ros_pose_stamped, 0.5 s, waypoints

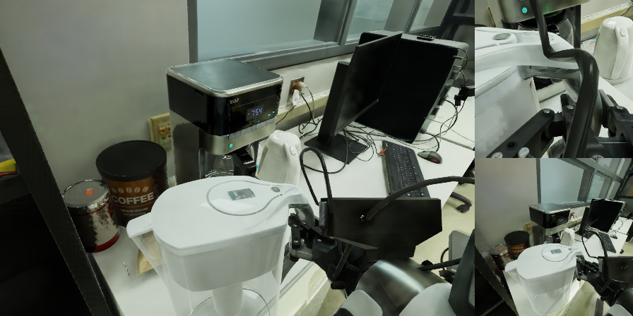R 506 201 339, 74 -57 -35, -64 -76 -12, 26. Camera 433 525 660, 46 -69 -56, -81 -59 7
pose: {position: {x: 0.5057, y: 0.2012, z: 0.3386}, orientation: {x: 0.761, y: -0.310, z: 0.550, w: 0.148}}
gripper: {position: 0.0257}

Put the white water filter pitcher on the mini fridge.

pose: {position: {x: 0.5110, y: 0.2091, z: 0.3326}, orientation: {x: 0.758, y: -0.308, z: 0.556, w: 0.146}}
gripper: {position: 0.0000}
